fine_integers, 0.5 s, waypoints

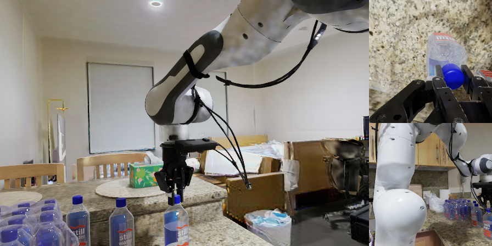R 557 -64 170, 0 0 -100, 0 100 0, 29. Camera 25 405 381, 72 -70 2, -69 -72 -3
55685,-6384,17034,-26,-31409,71,2926

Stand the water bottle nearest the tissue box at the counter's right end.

55808,-6365,19994,-26,-31409,71,39
